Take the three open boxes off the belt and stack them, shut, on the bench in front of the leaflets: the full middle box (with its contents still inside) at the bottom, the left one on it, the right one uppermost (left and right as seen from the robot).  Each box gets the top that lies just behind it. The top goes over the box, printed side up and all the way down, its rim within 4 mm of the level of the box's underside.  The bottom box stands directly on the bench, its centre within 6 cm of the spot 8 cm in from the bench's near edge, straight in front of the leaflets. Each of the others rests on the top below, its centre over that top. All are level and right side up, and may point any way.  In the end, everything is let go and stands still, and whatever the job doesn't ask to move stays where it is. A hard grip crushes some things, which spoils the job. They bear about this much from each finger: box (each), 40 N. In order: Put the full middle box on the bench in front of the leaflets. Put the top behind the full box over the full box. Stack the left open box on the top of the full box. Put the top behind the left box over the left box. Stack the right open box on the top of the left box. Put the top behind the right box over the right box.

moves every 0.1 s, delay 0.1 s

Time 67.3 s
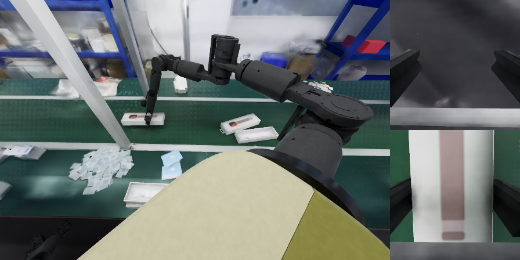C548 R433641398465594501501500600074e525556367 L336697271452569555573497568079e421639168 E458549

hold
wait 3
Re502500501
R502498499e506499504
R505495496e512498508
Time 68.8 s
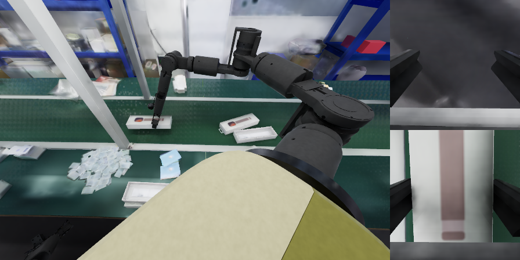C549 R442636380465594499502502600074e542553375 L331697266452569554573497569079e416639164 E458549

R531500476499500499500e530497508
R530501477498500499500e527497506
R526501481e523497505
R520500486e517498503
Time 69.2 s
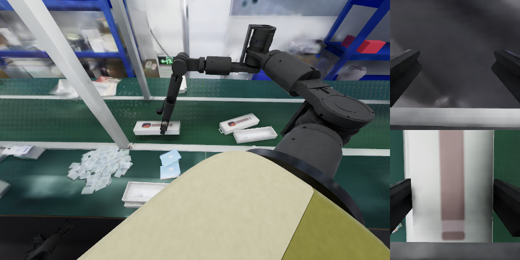C549 R455637370467594496502505600074e552551378 L331697266452569554573497569079e416639164 E458549

R511500492499500500500e510499502
R504500497e503500500
hold
hold
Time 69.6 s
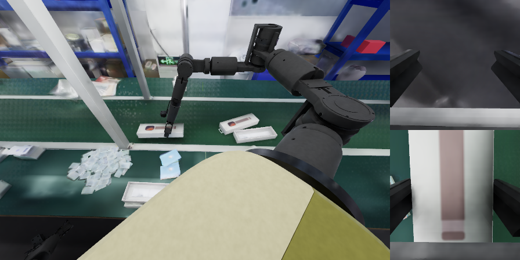C549 R458637367467594496502505600074e556551379 L331697266452569554573497569079e416639164 E458549

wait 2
R498499496e497499500
R496498485e493499499
R492495470498500499500e487499498
R491494456496500499500e481499496
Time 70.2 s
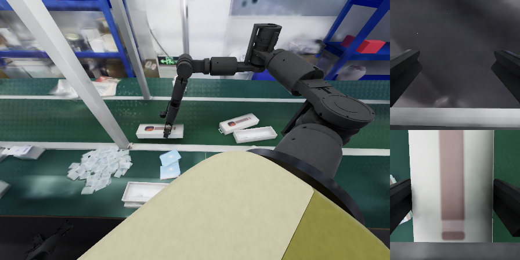C549 R456636362467594495504507600074e553551378 L331697266452569554573497569079e416639164 E458549

R490492445496500499500e478499495
R493491437496500499500e474499493
R496491432496500499500e472499492
R500491431497500499500e470499490
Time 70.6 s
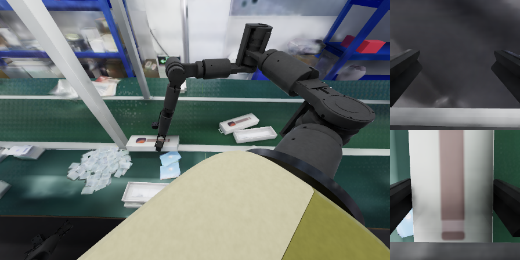C549 R453633336468594489506514599074e544550376 L331697266452569554573497569079e416639164 E458549

R504490431497499499500e469498488
R508490434497499499500e470498487
R511492440498500499500e472498487
R513493447498500499500e474499487
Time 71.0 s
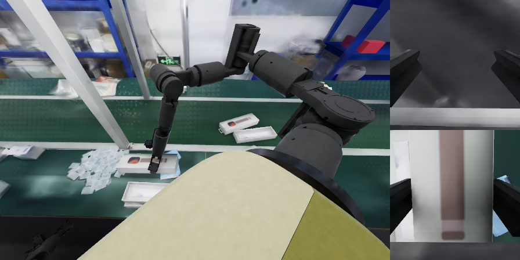C549 R456629308470594485508518598074e532550371 L331697266452569554573497569079e416639164 E458549

R514494455498500499500e478499488
R513495464e483499489
R510496474499500500500e487499492
R506498485e493499496
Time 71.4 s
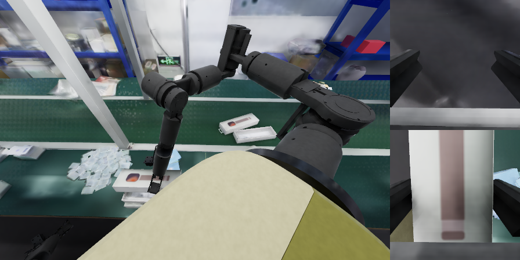C549 R461627292471594483508521597074e524549367 L331697266452569554573497569079e416639164 E458549

R502499495e498500498
hold
hold
hold
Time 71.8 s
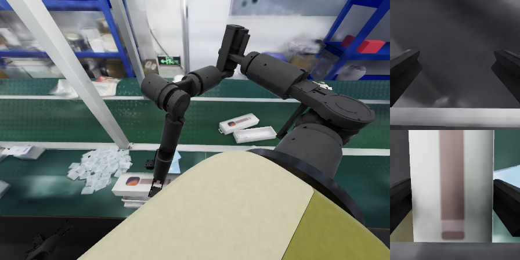C549 R461626291470594483508521597074e523550366 L331697266452569554573497569079e416639164 E458549

hold
R501506498
R501512497
R501508499
R501507499
R501510499
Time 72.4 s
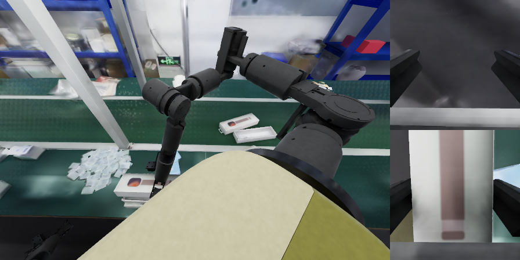C549 R461630291470594483508520598074e523551366 L331697266452569554573497569079e416639164 E458549

R504507499e502495501
R506502500e504490502
R505500500500500501500
R505501499
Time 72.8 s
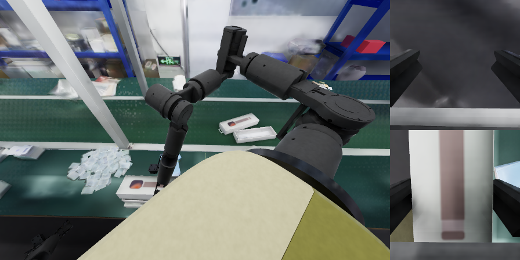C549 R464632290470594483508521598074e523550366 L331697266452569554573497569079e416639164 E458549

R504503499500501502500
R502504499500501504500
R500505498501500504500e502492500
R499505497501500503500e499490498
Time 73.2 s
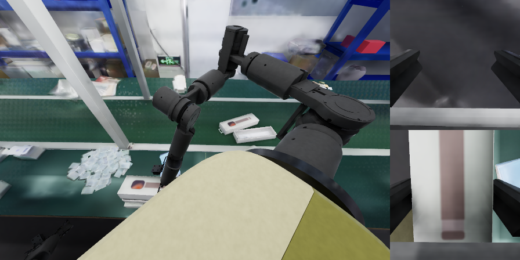C549 R465634290466593484509521597074e524549367 L331697266452569554573497569079e416639164 E458549

R499502496
R500501493501500501500
R500502495504500500500
R500503497506500500500e482484484
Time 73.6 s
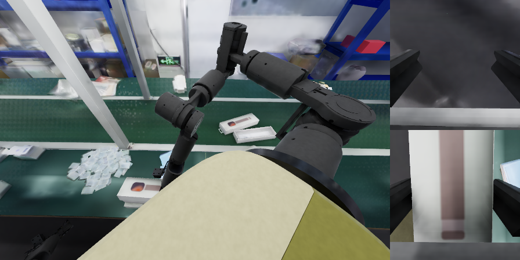C549 R464635287464592486508518598074e521546364 L331697266452569554573497569079e416639164 E458549

R500505498507500500500e479481480
R500507499509499500500
R500509499510499500500
R500511499509499499500
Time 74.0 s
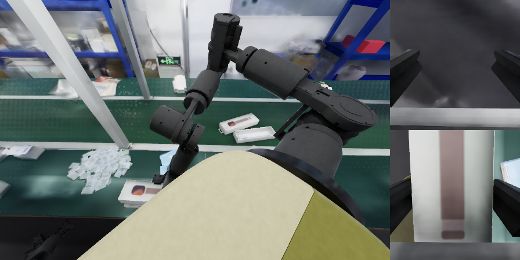C549 R465638286464593497508506599074e513542356 L331697266452569554573497569079e416639164 E458549

R500509499507499499500
R500507499503500500500
R500507500e496497495
R500504500500500500514e499496497
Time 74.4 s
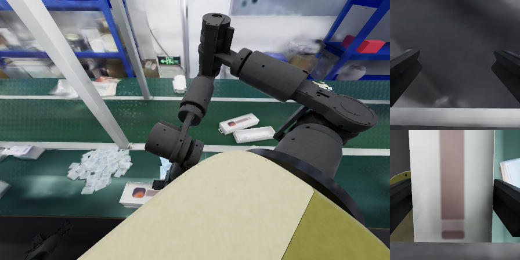C549 R465641287465594503508500600074e507541351 L331697266452569554573497569079e416639164 E458549

hold
hold
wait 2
R500494500
R500488500
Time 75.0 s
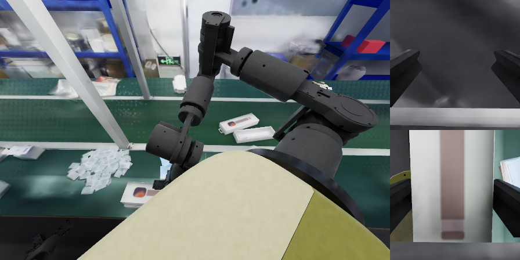C549 R465641287465594503508500600075e508539350 L331697266452569554573497569079e416639164 E458549

R499485500
R500485501
R500486500
R500491500
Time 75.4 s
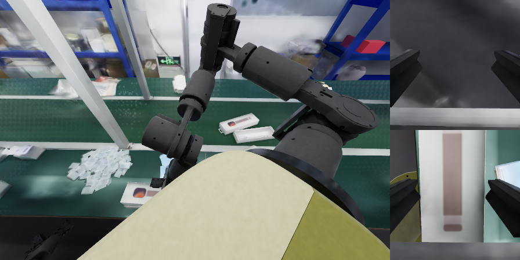C549 R464635286465594503508500600075e509536350 L331697266452569554573497569079e416639164 E458549

R500496500
Re500494498
Re500495498
hold
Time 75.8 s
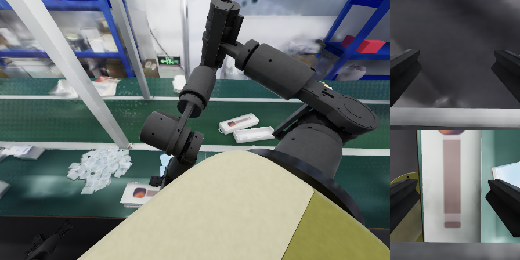C549 R464633287465594503508500600075e509534350 L331697266452569554573497569079e416639164 E458549

hold
hold
R499500502e500499500
R499499506e503500503
R499498512501500500500e506501507
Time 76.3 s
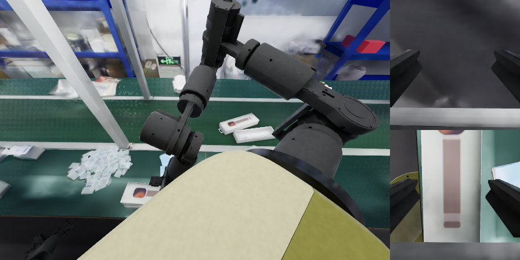C549 R464633288465594503508500600075e510534351 L331697266452569554573497569079e416639164 E458549

R498498518e510501511
R498497524502500499500e514502515
R499496529e518503518
R501496534502500499500e523503521
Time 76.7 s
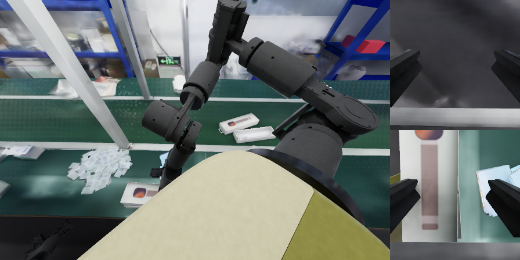C549 R464632297465594505507497600075e516535357 L331697266452569554573497569079e416639164 E458549

R502496539502500498500e527503523
R505497543502501498500e532505524
R508497547502501498500e537506525
R512497550502500498500e541506525
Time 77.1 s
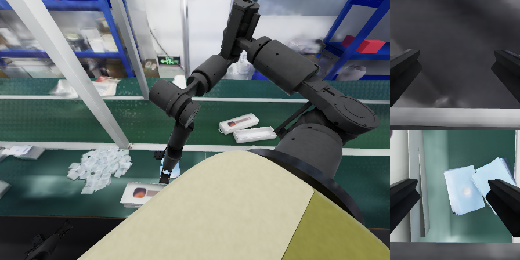C549 R465630315468594508505493600075e529537367 L331697266452569554573497569079e416639164 E458549

R516498552501500497500e546507524
R520499553501500497500e549508521
R525500554501501497500e552509518
R531501554501500496500e555509515
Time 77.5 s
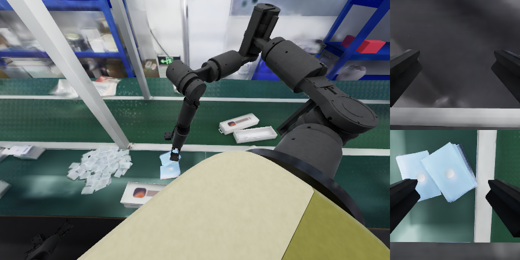C549 R474630337472595510503491600075e549540375 L331697266452569554573497569079e416639164 E458549

R536502552500500496500e558510511
R541502550500500496500e561510506
R545503548499500497500e562510501
R549504544499500497500e563510496
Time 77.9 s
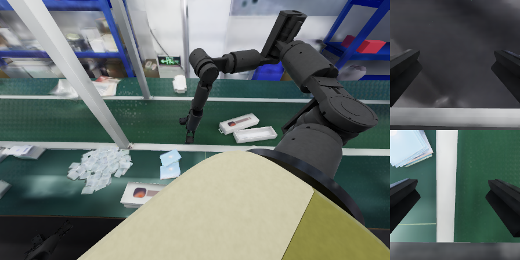C549 R491631358477597510500490600075e573544378 L331697266452569554573497569079e416639164 E458549

R553505540499500497500e561510491
R556506535498499497500e560510486
R559506531498499497500e559509481
R561506526498499497500e556508476
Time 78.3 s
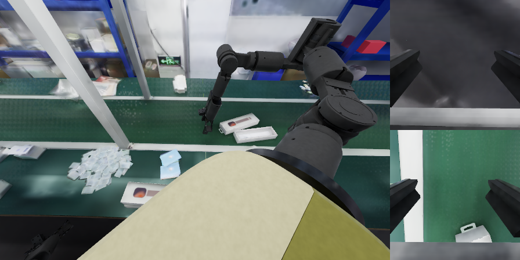C549 R514633373482598507496492600075e599548372 L331697266452569554573497569079e416639164 E458549

R561505520498499498500e553507472
R561505515498499498500e550506468
R560505511498499498500e546505466
R558504506497499499500e542504463
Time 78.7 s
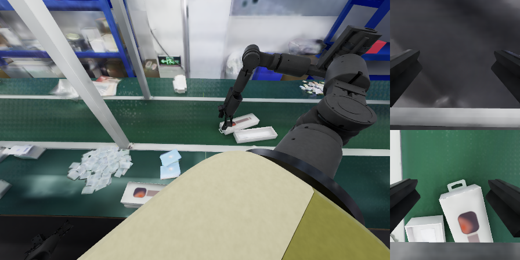C549 R539636380485599504492495600075e620551360 L331697266452569554573497569079e416639164 E458549

R556504501e539503461
R553503498498500500500e535503460
R550503496498499500500e529502461
R546502493498499500500e525501462
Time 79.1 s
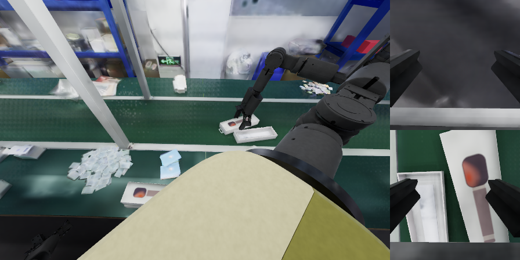C549 R562637379485599500489498599075e634552344 L331697266452569554573497569079e416639164 E458549

R542501491499499500500e521500464
R537501490e518500465
R533501490499500501500e515500469
R528500490499499501500e511499473
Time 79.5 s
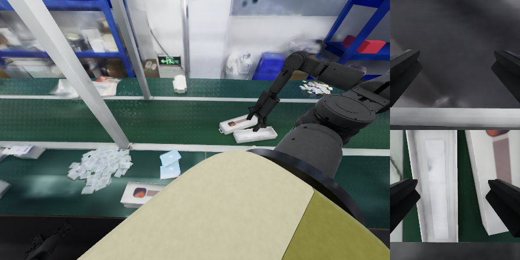C549 R577638375484599499486499599075e642553330 L331697266452569554573497569079e416639164 E458549

R523500491e508499477
R518500493e506499482
R512500495e504500488
R507500497e502500493
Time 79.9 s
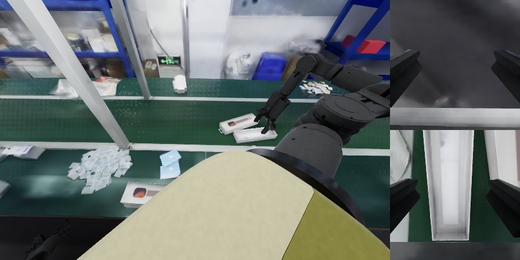C549 R585638372484599498486500599075e645553322 L331697266452569554573497569079e416639164 E458549

R503500499e501500498
hold
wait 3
R497505499
R494510498
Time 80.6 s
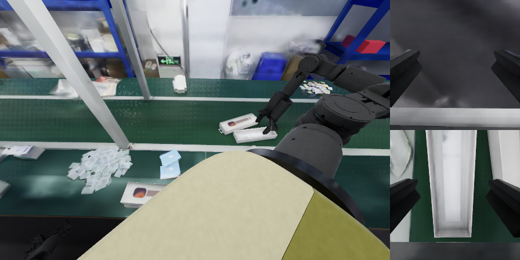C549 R586638371484599498486500599075e645553321 L331697266452569554573497569079e416639164 E458549

R493512498
R493512498
R493512498
R494510498
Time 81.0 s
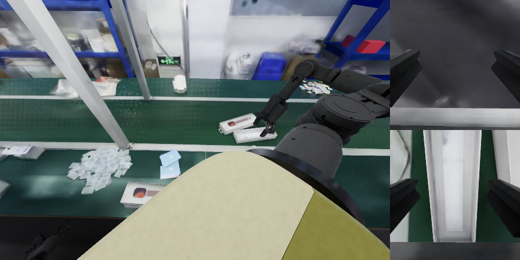C549 R583643371484599498487500599075e645552322 L331697266452569554573497569079e416639164 E458549

R496511499
R499513500
R500511500
R500511499e500505501
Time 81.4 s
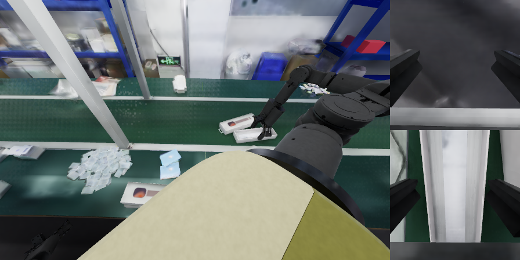C549 R582648370484599498487500599075e645552323 L331697266452569554573497569079e416639164 E458549

R500513500e500506502
R499509501
R500503500500499500495
R500500500500499500495
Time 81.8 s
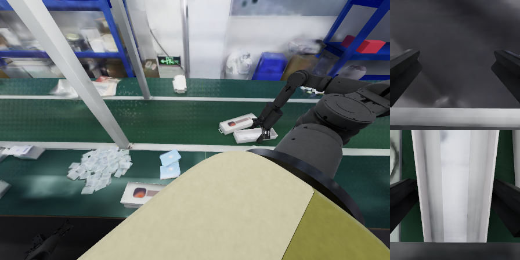C549 R582652370484599497486501599075e645553324 L331697266452569554573497569079e416639164 E458549

R500500500500500500495
R500500500500500500492
R500500500500500500492
R500500500500500500492
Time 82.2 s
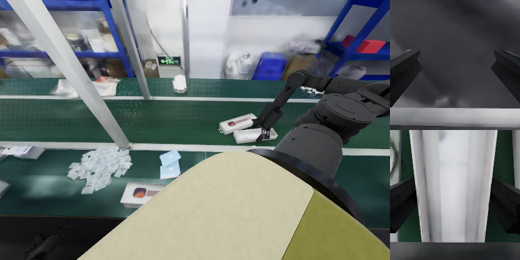C549 R582652370484599497486500599067e645553324 L331697266452569554573497569079e416639164 E458549

R500500500500500500492
R500500500500500500495
R500500500500500500495
R500494500500500500506
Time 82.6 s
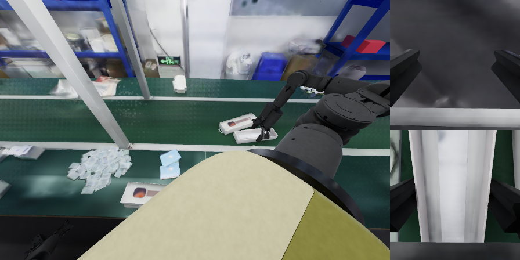C549 R582652370484599497486500599067e645553324 L331697266452569554573497569079e416639164 E458549

R500488500
R500485501
R500485500
R500486500
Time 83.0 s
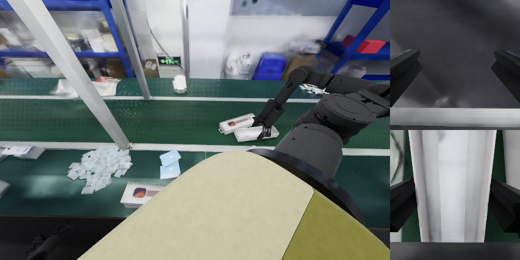C549 R583647370485599498486500599067e645554323 L331697266452569554573497569079e416639164 E458549

R499486501
R499485501
R500487500
R500494500e500506499
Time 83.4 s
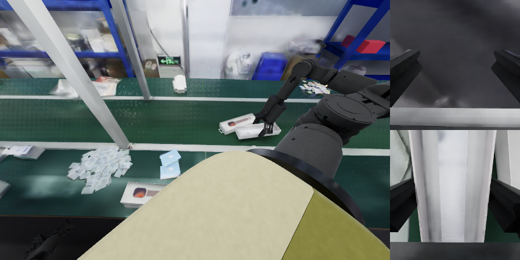C549 R583641371485599498486500599067e645554323 L331697266452569554573497569079e416639164 E458549

Re500506500
hold
hold
hold
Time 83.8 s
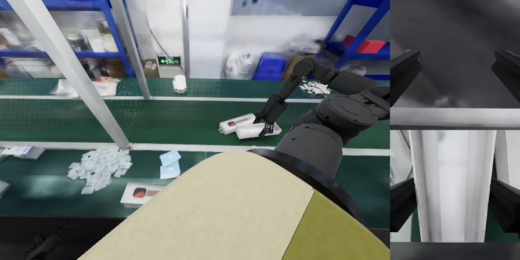C549 R582641370484599497486501599067e644556324 L331697266452569554573497569079e416639164 E458549

R499499501e499500502
R496499503e498499507
R490498507500500499500e495498514
R485497510e491497523
R479496513501500498500e488496529
R474495515501501497500e484496535
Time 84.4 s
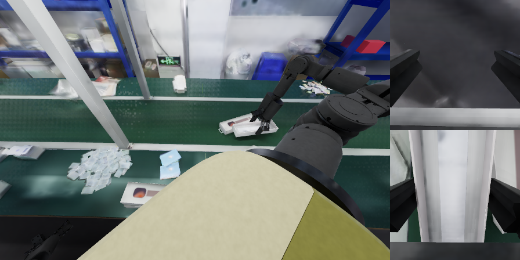C549 R576639374486599498487500599067e641555332 L331697266452569554573497569079e416639164 E458549

R468495516501500497500e479495539
R462495515501500497500e474494542
R456494514501500498500e468494544
R450494511502500498500e462495545
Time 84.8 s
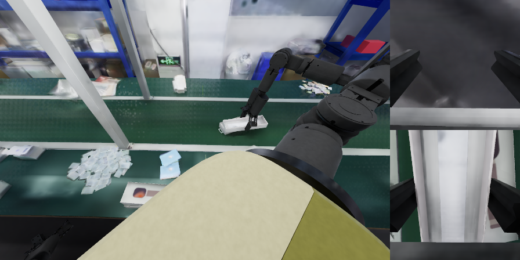C549 R560637381490599500489499599067e630552349 L331697266452569554573497569079e416639164 E458549

R445494507502501498500e456495545
R440494503502500498500e449494544
R435494497502500498500e442494541
R431494491502500499500e437495537
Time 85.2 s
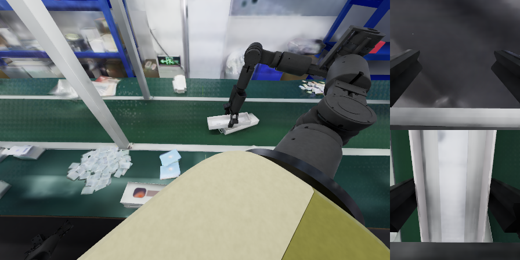C549 R536635382493600503492497600067e610550366 L331697266452569554573497569079e416639164 E458549

R429495484502500500500e433496531
R428495476502500500500e429497525
R429495467502500501500e426498518
R431496459501501501500e425498511
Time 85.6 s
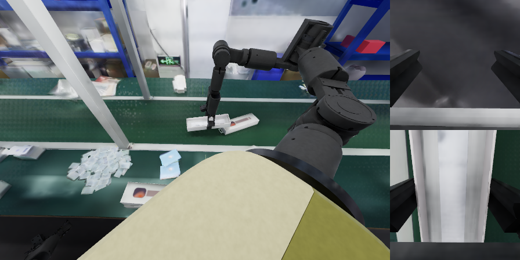C549 R506632373492600506494493600067e581549377 L331697266452569554573497569079e416639164 E458549

R433497452501500501500e424499503
R437497445501500502500e425500496
R443497440500500503500e429500489
R449497436499500502500e432501483
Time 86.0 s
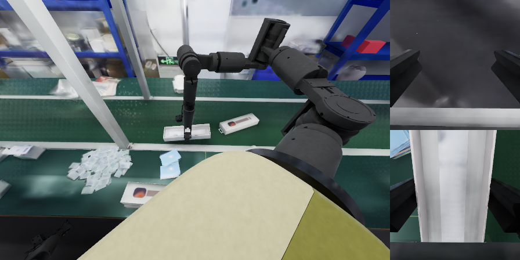C549 R480631352490599507497493600067e551548377 L331697266452569554573497569079e416639164 E458549

R456497433499500502500e435502478
R463498431498500502500e441502474
R469498432498500502500e446502471
R476497434498500502500e452502469
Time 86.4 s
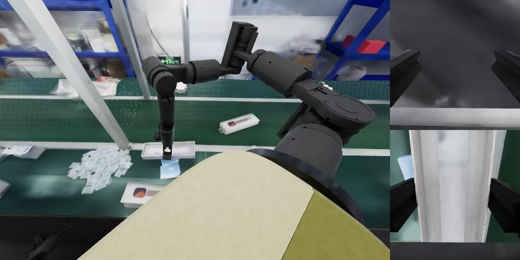C549 R463630324487599505500495600067e526549367 L331697266452569554573497569079e416639164 E458549

R482498437498500502500e458502469
R487498442e464501469
R491498449498500501500e470501471
R494498456e477502476
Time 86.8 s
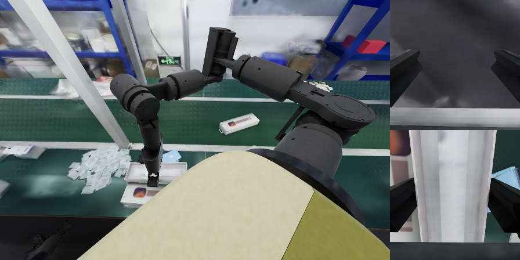C549 R457629299485599502501498600067e511550356 L331697266452569554573497569079e416639164 E458549

R497498465498500501500e482501480
R499499474e488501486
R499500486e493500491
R499500494e497500496
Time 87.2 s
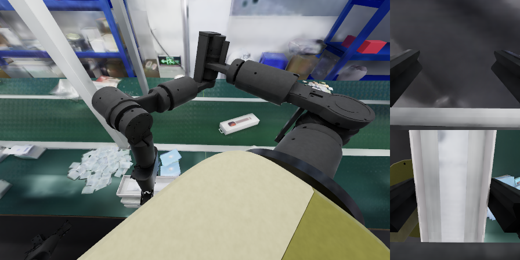C549 R456629289484599501501499600067e505550349 L331697266452569554573497569079e416639164 E458549

hold
hold
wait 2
R500504500
R501509500
